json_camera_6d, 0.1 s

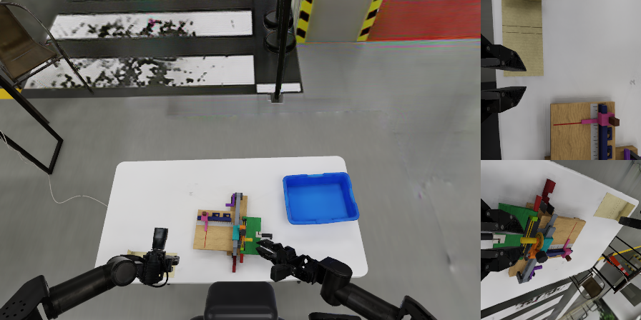R 80 350 1187, -68 -16 72, 6 -99 -16, 20. L -278 399 1174, 2 21 98, 100 5 -3, 25. Camera 1339, -2 -49 -87
{"right": {"position": [0.080, 0.350, 1.187], "rotation": [-0.731, 0.061, -0.680, 0.062, -0.986, -0.155], "gripper": 0.020}, "left": {"position": [-0.278, 0.399, 1.174], "rotation": [0.060, -0.976, 0.211, 0.998, 0.054, -0.035], "gripper": 0.025}}

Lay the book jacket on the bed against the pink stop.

{"right": {"position": [0.080, 0.350, 1.187], "rotation": [-0.732, 0.060, -0.678, 0.064, -0.986, -0.156], "gripper": 0.020}, "left": {"position": [-0.348, 0.411, 1.176], "rotation": [0.042, -0.976, 0.211, 0.999, 0.038, -0.026], "gripper": 0.026}}
